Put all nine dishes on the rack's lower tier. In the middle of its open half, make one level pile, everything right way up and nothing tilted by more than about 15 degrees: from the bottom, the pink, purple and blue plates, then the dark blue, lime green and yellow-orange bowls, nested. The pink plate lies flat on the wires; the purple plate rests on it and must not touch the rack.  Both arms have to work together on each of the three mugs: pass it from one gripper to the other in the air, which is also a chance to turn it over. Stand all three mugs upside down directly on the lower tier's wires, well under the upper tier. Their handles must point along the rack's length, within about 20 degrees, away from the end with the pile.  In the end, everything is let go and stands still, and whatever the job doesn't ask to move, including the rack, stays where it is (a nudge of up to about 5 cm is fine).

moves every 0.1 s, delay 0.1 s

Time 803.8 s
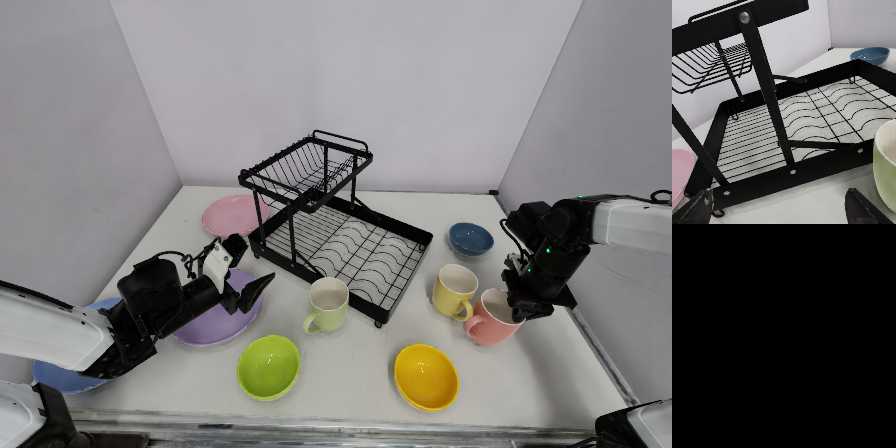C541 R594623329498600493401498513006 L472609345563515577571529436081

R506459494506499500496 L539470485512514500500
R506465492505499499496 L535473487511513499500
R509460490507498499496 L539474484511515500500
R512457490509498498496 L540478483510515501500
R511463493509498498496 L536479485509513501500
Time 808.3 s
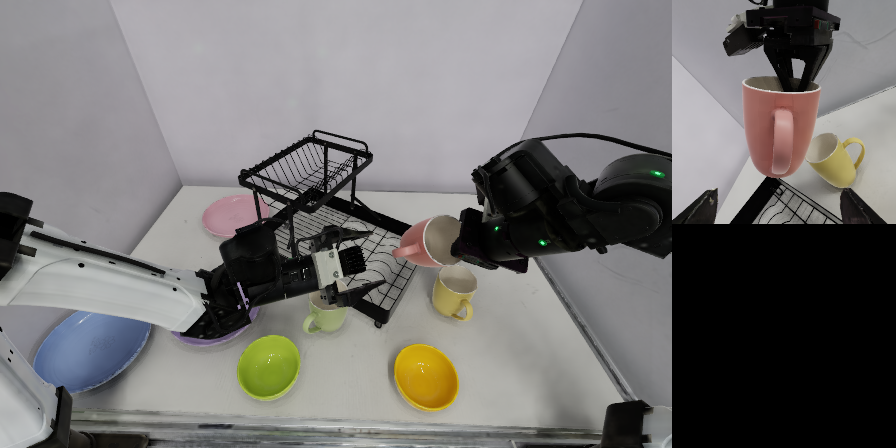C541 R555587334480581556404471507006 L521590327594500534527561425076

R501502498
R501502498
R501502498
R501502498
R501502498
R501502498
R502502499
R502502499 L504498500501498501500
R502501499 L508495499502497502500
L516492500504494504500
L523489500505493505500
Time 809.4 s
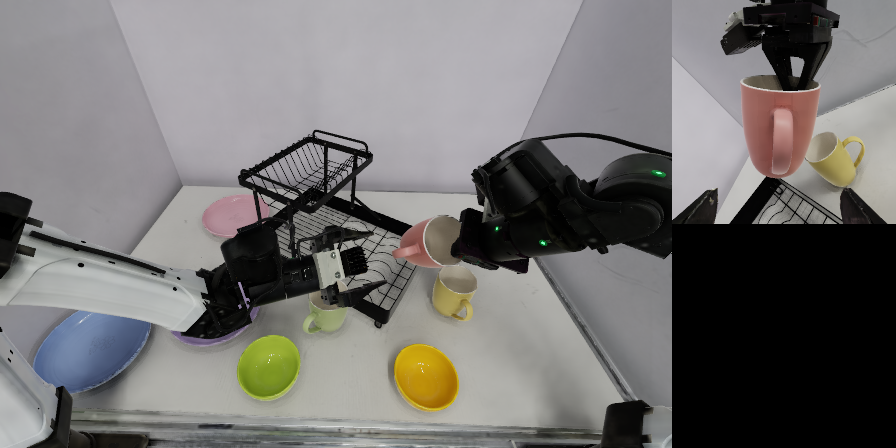C541 R555587334480581555404472507006 L523590327594501535527562426076

L526493504504493504500
L526501509502494504500
L521509512500495504500
L517509511499496504500
L511504506499497502500
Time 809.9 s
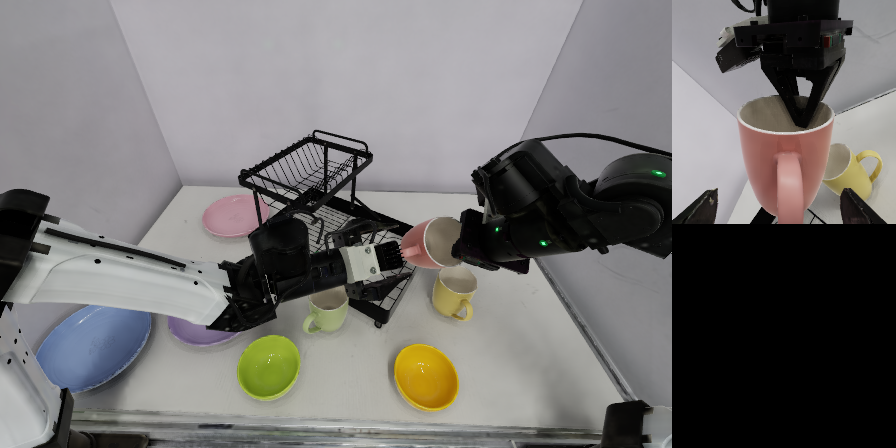C541 R555587334480581555404472507006 L532588329592503538527566430076

L507499502
L504499500500499500460
L503500499500499500460
L503500499500499500460
L502500500500499500462
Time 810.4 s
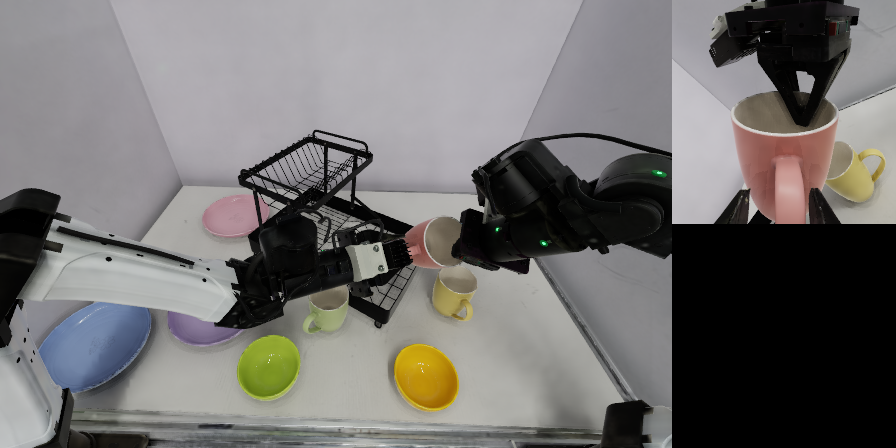C541 R555587334480581555404472507006 L533588330592503539528566430032

L502500500500499500468
L501498502500499499487
R499502499 L500498503500499499488
R499502499 L500498502500499499488
R499502499 L499498502500499499488
R499502499 L500498502
R499502499 L500498502
R500504498499499499530 L500491502502499497490
R501505497498499498530 L499483502503499495490
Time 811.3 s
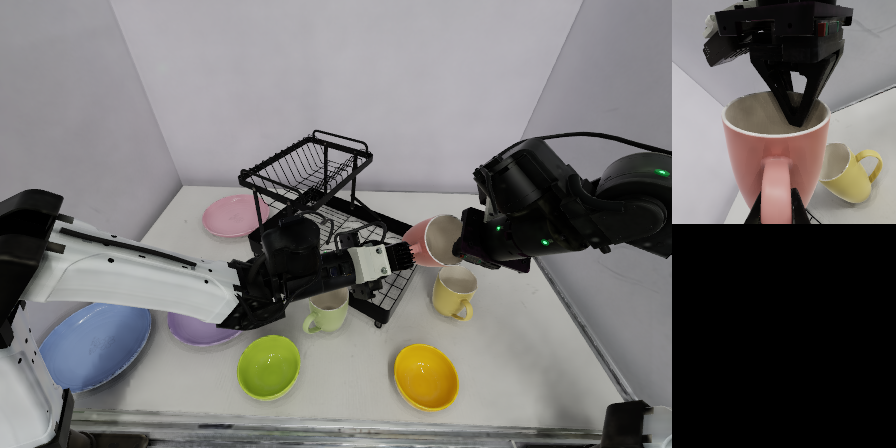C541 R556587334480581556404472507009 L534589329592504539527566429012

R501506495497499498525 L499476502504499492490
R504512493495499496500 L498458499507500487490
R505511489494499495500 L498446497508501484490
R506508486494499494500 L498444496508502484490
R508498479494499494500 L498445495508502484490
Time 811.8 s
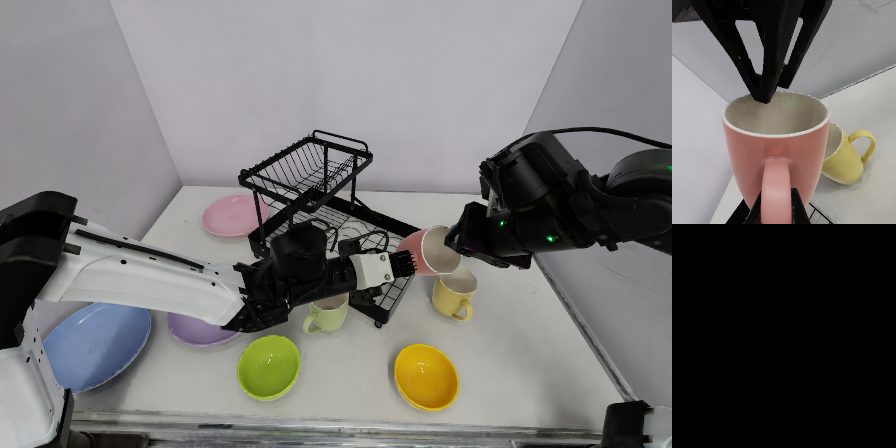C541 R555584334478578558405469506034 L534596331590511542525565428012

R511493474493499494500 L498445495508502483490
R514493473493500493500 L498445495508502484490
R517498475493501491500 L499445495508503484490
R517505477492502490500 L498446495508502484490
R517510480492502489500 L498448495508502485490
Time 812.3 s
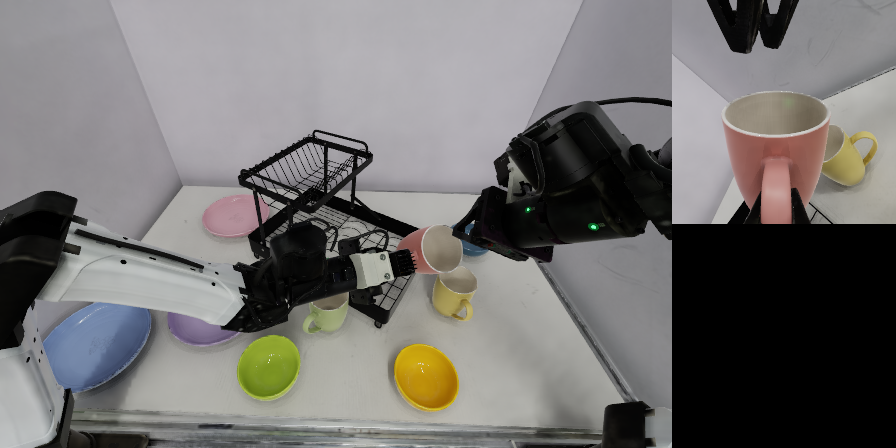C541 R554573328472577558407464503034 L534594331590509542526565429012

R517512484493503489500 L497453495507502486490
R516512486494503489500 L498463495506502489490
R515512488494502489500 L499475496504502492490
R515511489494502489500 L500492498502502497490
R515511489495502490500 L501505499
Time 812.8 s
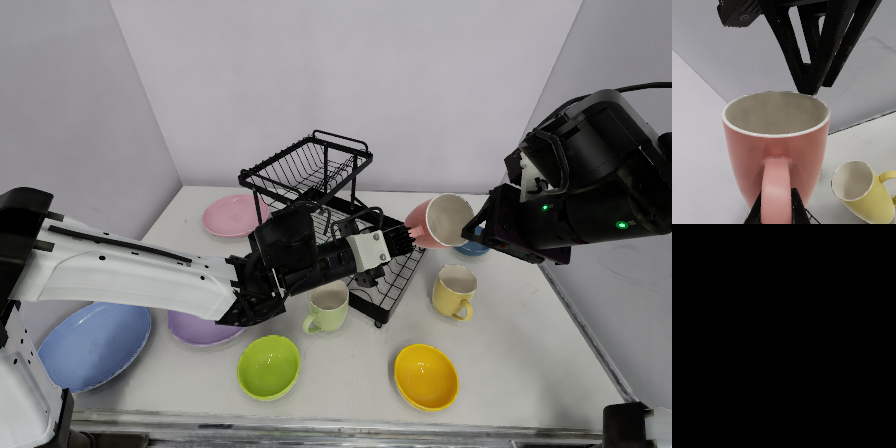C541 R555571325473578556406465504034 L534579330591492541535566433012

R514512489495502489500 L502513500499500503490
R513515491495502489500 L501513502498499504490
R513516493495502489500 L501513502498499504490
R512517495495502490500 L501513502498499504490
R512518495495502490500 L501513502498499503490
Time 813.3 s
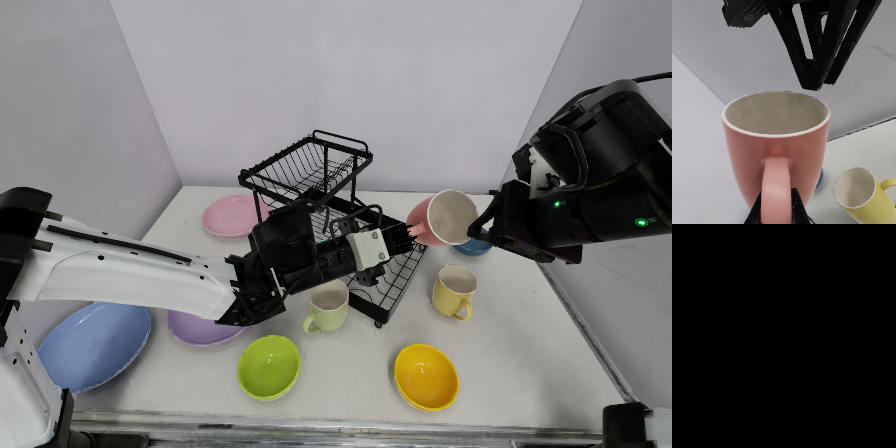C541 R556569323474578556406465504034 L534579330591492540535566433012

R511518496495502490500 L501512502498499503490
R511518496495501490500 L501510502
R510517496495501490500 L501510502
R507515497496501492500 L500509502
R505512498497500494500 L500507501
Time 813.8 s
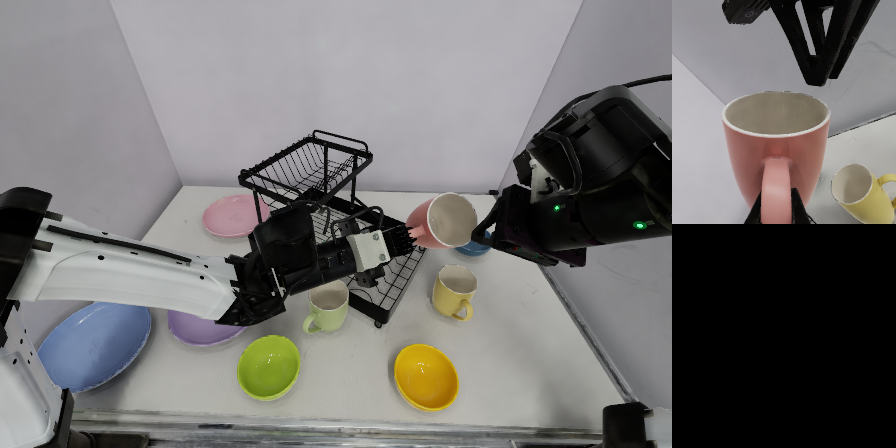C541 R558571323479581554405471506034 L534580330592494540534566433012

R503508498498500496500 L500506501
R501505499 L500506501
R500503499 L500506501
L500505500
L500504500
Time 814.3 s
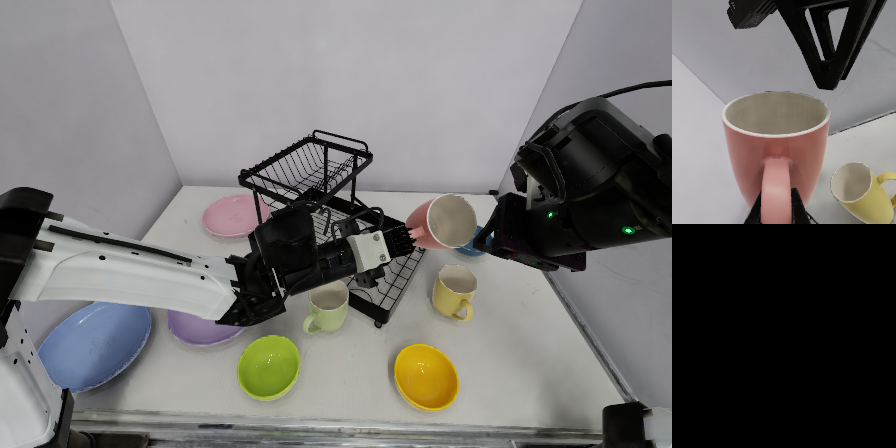C541 R559573322482583553404475507034 L534581330591494540534566433012

L500503500
L500502500
L500502499
hold
hold
hold
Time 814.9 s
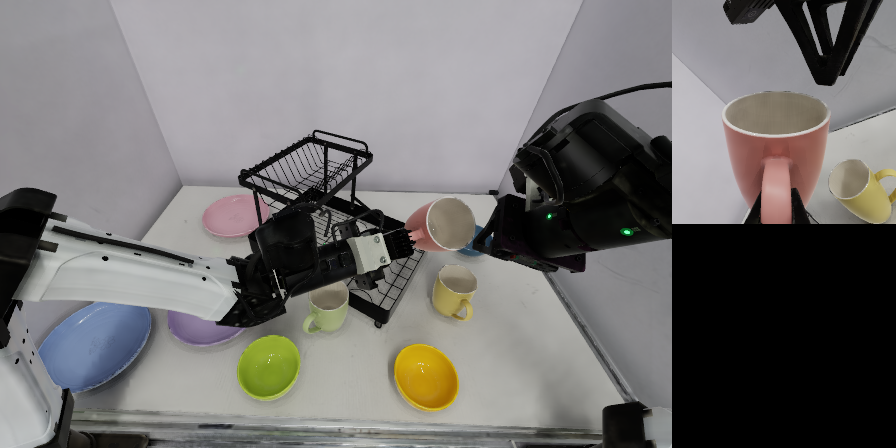C541 R559573322482583553403475507034 L534582330591495540533566432012

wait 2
R498498501499499503500 L499499500503501500490
R497497502498497505500 L497499500506502501490
R493494503495493510514 L494500500513505502490
R488491503492489514514 L490499501520507502490
R484488503490485518520 L489496499525510502490
R480484501490481522511 L486493502528511501490
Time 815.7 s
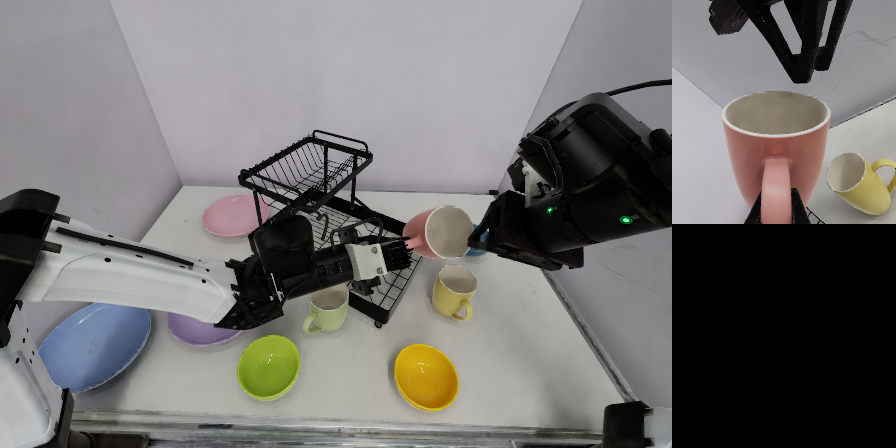C541 R559574324476586546405470507051 L532585329593495535527574438012

R476480500491479524518 L486492502530511500490
R473477500491478526512 L486492499531512500490
R471476499492477526519 L486494496532513501490
R471476499492476527511 L486496495532513501490
R471478499493476527518 L485497495532513501490
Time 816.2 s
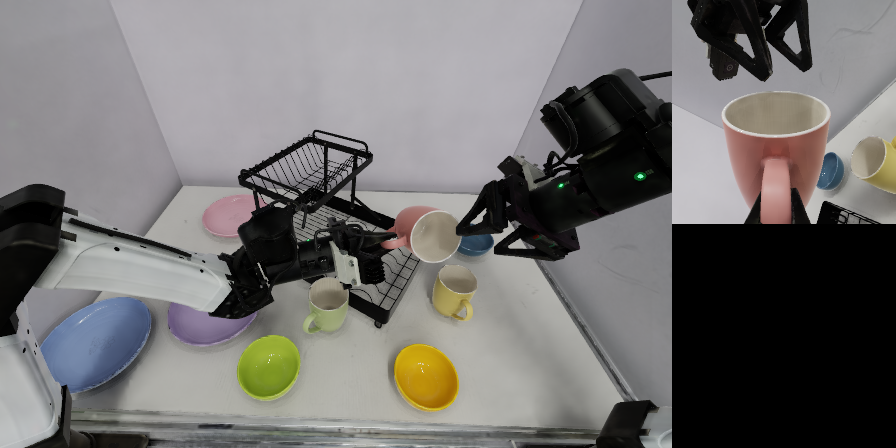C541 R556573326452583528413450500080 L527585332597489522519590461012

R471477498493476528511 L485499495532513501490
R470478498494476528512 L485501496532512502490
R469478498494476529505 L484503496532512502490
R469481498496480526500 L485504496529512502490
R471483497498483522500 L487505496525510501490
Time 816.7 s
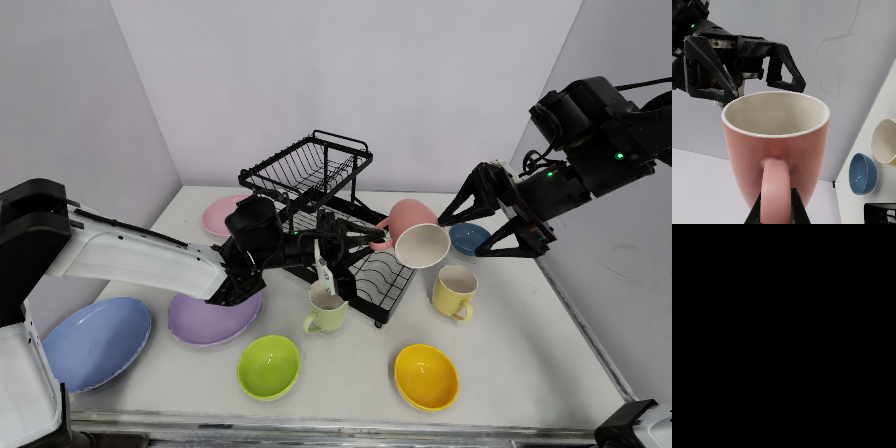C541 R550575328431572505428431494095 L522584333599485505515599491012

R474485496500486518500 L489506497521509501490
R479488496501489515500 L491506497517507501490
R483493497501492512500 L492506499515506502490
R484494497501493510500 L492506501513505502490
R484494496501494509500 L491506503513504502490
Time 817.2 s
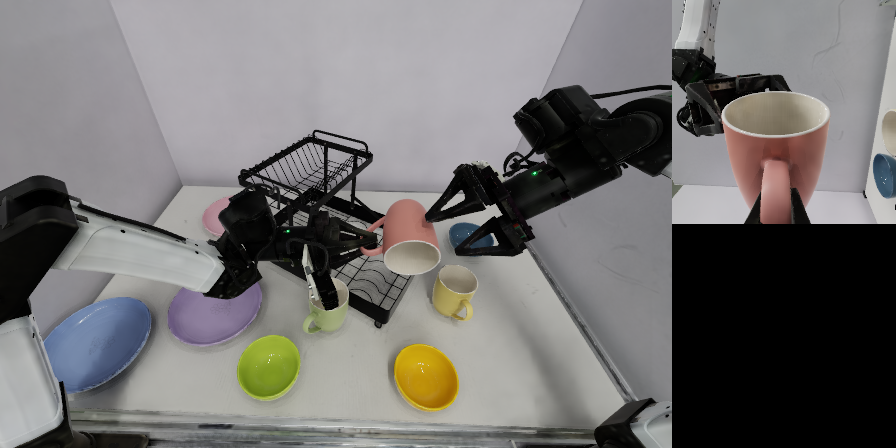C541 R545575329424565499435424491095 L519585332599486493515598510012

R484492496501494509500 L492506504511503502490
R487492497501495508500 L493506505510503502490
R489491497500496508500 L493506504509503502490
R491490497500496507500 L495505505506502502490
R492491496499496507500 L496505505504501502490
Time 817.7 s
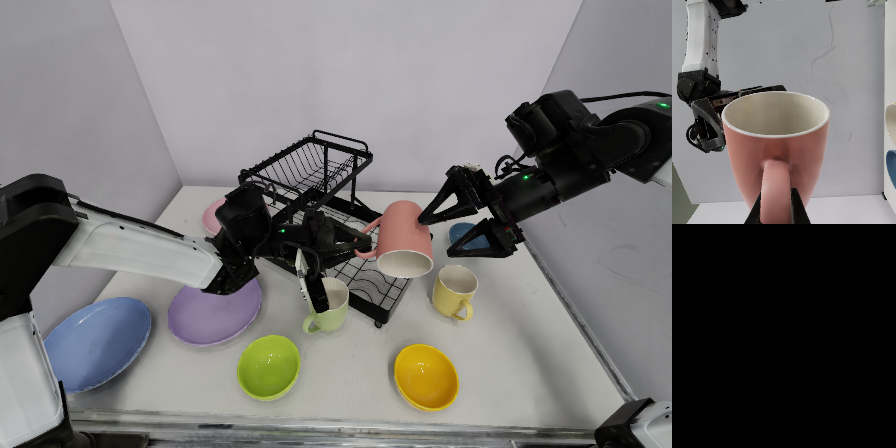C541 R543576329423564499437424488095 L517586332598486487516596521012

R493491496499496507500 L498504506
R493491496499496507500 L498504506
R494491496499497506500 L498504507
R495493497500498505500 L498504507
R497495498500499503500 L499504507
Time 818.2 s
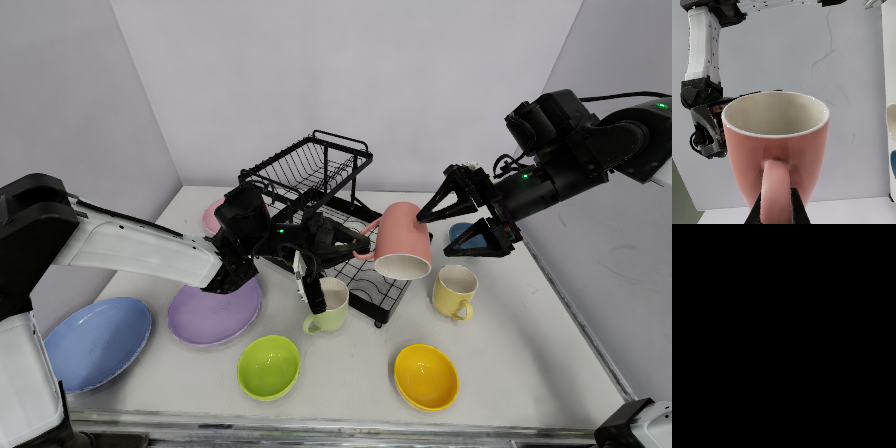C541 R541574328421561496440421487095 L516586332598487486517596524012

R498497499 L500503505
L501502503
L501500501
L501498501
L501497501
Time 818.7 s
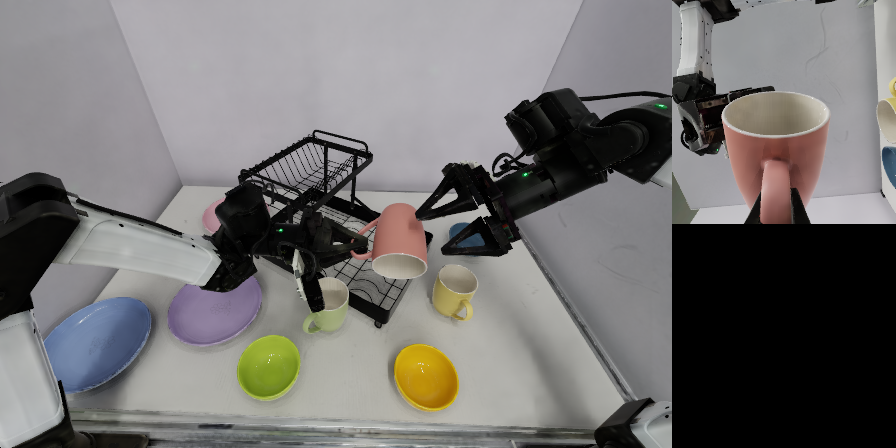C541 R540574328419559496442420487095 L516587333599489487514596522012

L501497501
L500498500
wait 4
R499503500501498500500
R495505500501496500500
R493506501502495499500
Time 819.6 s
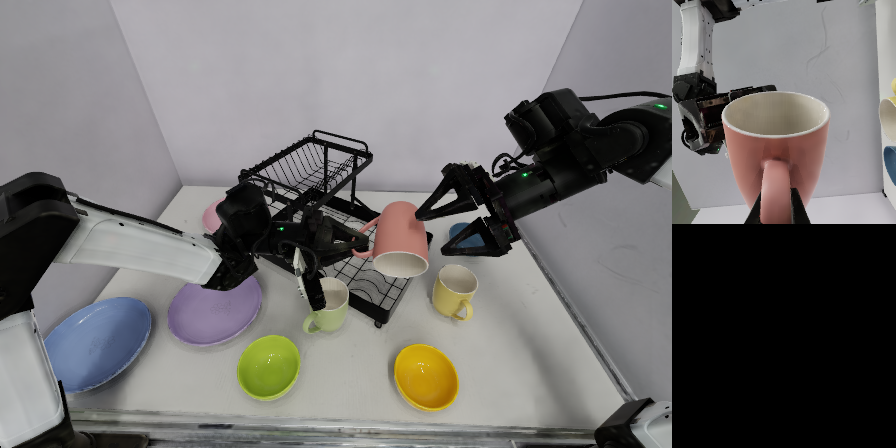C541 R540574328420559495442420487095 L516587333598488487514596523012

R491507501503494500500
R488510503502495500500
R486512504502496500500
R480518504
R475522505
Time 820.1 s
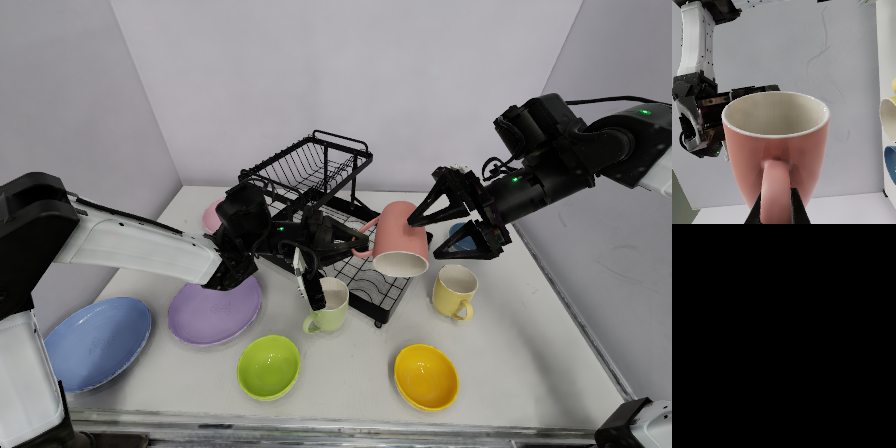C541 R536576327420559492443420482095 L516587333598488487515596523012

R475522506
R477520509
R482515511501503499500
R486513511501503499500
R491510510501503499500
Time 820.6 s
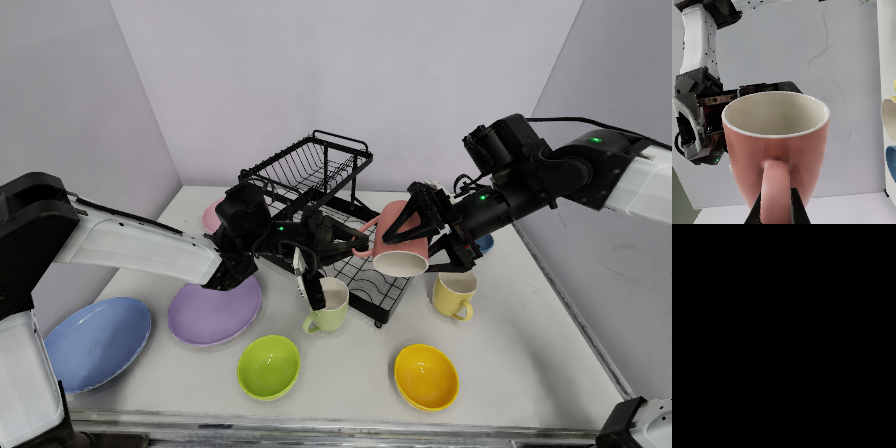C541 R528582326420559490444420481095 L516586333598488487515596523012

R495509509501503499500
R497507508
R498506508
R498506507
R498506506
